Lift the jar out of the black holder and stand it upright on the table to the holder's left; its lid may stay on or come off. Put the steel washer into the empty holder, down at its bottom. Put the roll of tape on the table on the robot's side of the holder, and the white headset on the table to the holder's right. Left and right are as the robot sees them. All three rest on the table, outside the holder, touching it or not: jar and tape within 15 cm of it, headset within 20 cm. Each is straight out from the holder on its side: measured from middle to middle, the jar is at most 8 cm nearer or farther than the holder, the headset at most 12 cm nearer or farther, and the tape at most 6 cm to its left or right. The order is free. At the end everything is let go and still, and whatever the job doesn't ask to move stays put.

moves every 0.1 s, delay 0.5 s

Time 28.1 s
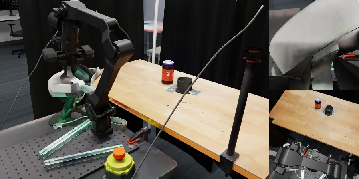C523 R434578480479596519581506558021

R494487506503501504490
R497492503502500502490
R498497501
hold
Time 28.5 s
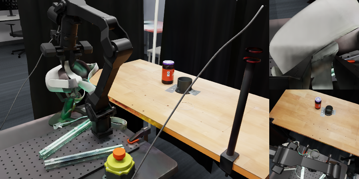C523 R432574482475594522581508558021

hold
hold
hold
R500499502500501500490
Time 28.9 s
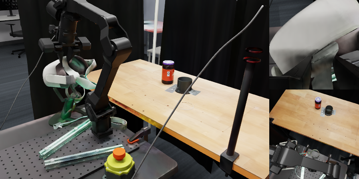C523 R430571483472593525581509559021

R501498508501503500490
R501497516501507501490
R502496524501510501490
R505495533501513501490
R509494541501515500490
R514494548501518500490
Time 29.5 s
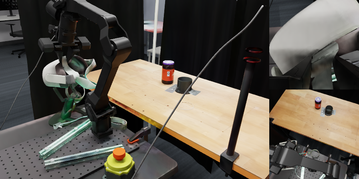C523 R430570485473593526582509556021

R521495553501520501490
R530496558502522501490
R540497561502523501490
R550499562502524500490
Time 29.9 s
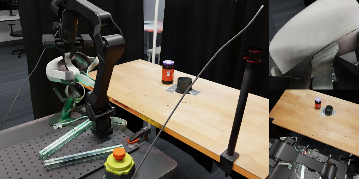C523 R433569499478592532591509540021

R562501561502526500490
R574503557502527500490
R586506551502527500490
R595508542502527500490
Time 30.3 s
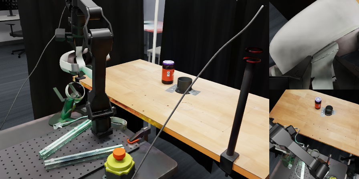C523 R443568520486591538599509514021

R603510532502527499490
R608513519502527499490
R611515507502526499490
R611516494502525499490
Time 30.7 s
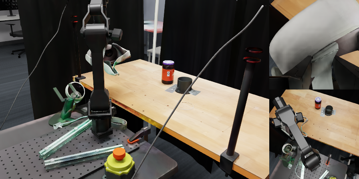C523 R472570543502591542597509477021

R607517483502524499490
R601517473502523499490
R592517466501521498490
R582516462501519498490
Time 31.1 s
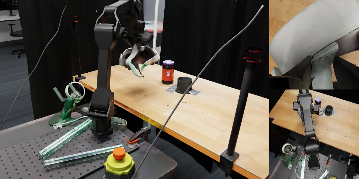C523 R521577551520589540579509439021

R571514461501516499490
R559513462501514499490
R545511467501511499490
R530507476501508499490
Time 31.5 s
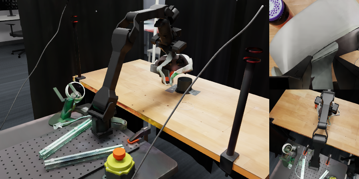C523 R560585540533588533556509418021

R517503486500504499490
R507500495
R501498500
hold
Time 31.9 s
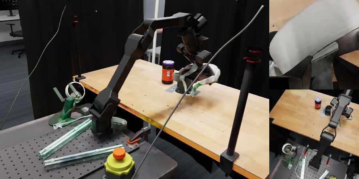C523 R581590526539588527542509410021

hold
hold
hold
hold
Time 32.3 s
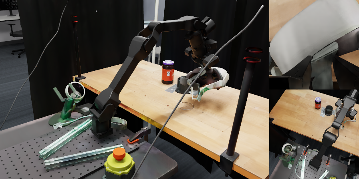C523 R585592523540588525538509408021

hold
R504504503
R508508504501500499490
R509511506
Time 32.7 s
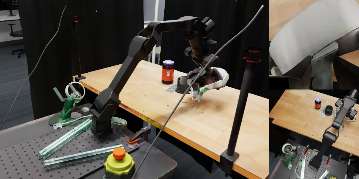C523 R585592523540588525538509408021

R509511505
R509510505501500499490
R509509506
R509511506
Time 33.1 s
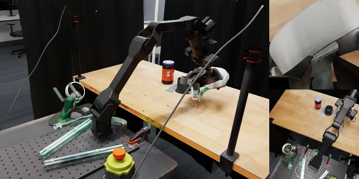C523 R587593524541587526539509408021

R508512505
R507511505500500499490
R508512505
R508512505
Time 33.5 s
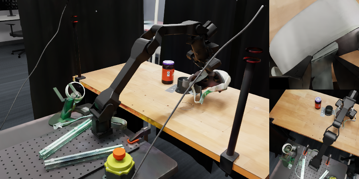C523 R590598526542587527539510408021

R507512505
R506512503
R504513502
R503515502500500501490
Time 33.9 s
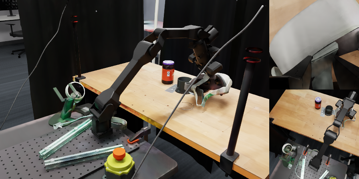C523 R593603528542587527539510408021

R503515502499500502490
R503514502
R504513501
R502509501499500501530
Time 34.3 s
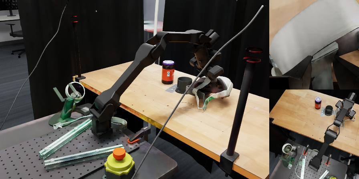C523 R595608529542587527539510408021

R500506500499500502530
R499505500499500501527
R499505499499500501505
R499506500
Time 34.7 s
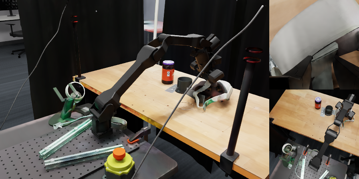C523 R597611530542586527539510408022

R499503500
R499504500
R499503499
R497497498
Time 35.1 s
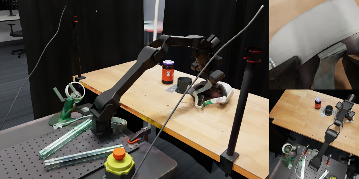C523 R597612530542587527539509408050

R496492497500501499500
R494488497
R494486496
R495486497
R495486497501500499494
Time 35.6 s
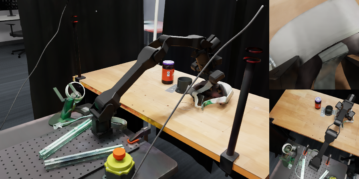C523 R597612530541587526539509408050

R495486497501500498494
R494485497
R494484497
R495487497
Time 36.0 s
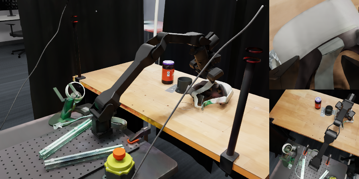C523 R594608529542587526539509408050

R498491498
R500497500
hold
hold
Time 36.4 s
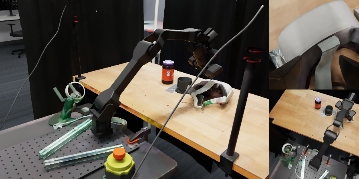C523 R592602527543586527539509408043

hold
hold
hold
hold
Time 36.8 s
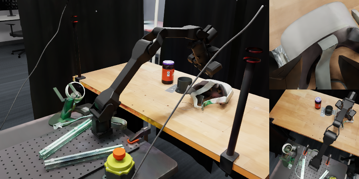C523 R591601527543586527539509408043

hold
hold
R498498499
R494498498
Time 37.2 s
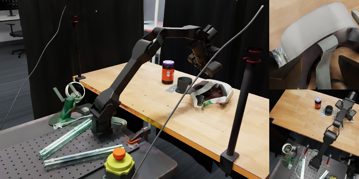C523 R592601527543586527539509408043

R488498496499499501500
R481498494498498502500
R474497490497497504500
R468496488496497505500
R462496485495496505500
R457498482495496505500
R453500479495495506500
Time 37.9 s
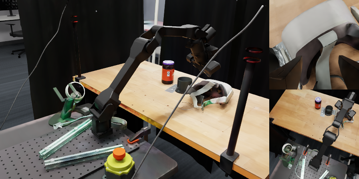C523 R586599525541587526540508409043

R449501476495495506500
R445504472494495506500
R442507470494495507500
R441510467493494507500
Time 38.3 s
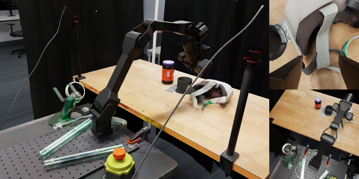C523 R571597518534591522544506410043

R440513465493494507500
R440516464494494507500
R440519463494494507500
R443521462494494507500
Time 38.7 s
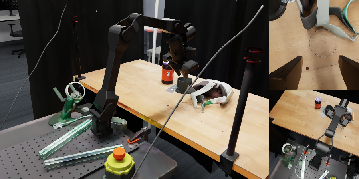C523 R548598507524596517550503413043

R445523463494495507500
R448525464494495506500
R452526465494495506500
R457526467495495506500
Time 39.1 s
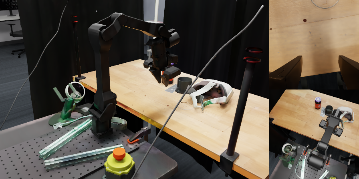C523 R524604492514598510557501418043

R462524471496495505500
R467523474496496505500
R472520478496497504500
R478516482497498503500
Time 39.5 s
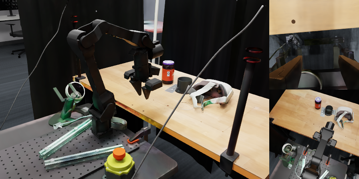C523 R504613478505600503562500422043

R485512488498498502500
R491508493
R496503497
R499501499
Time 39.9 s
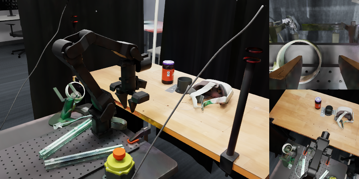C523 R493621468499600499566499425043

hold
hold
hold
hold
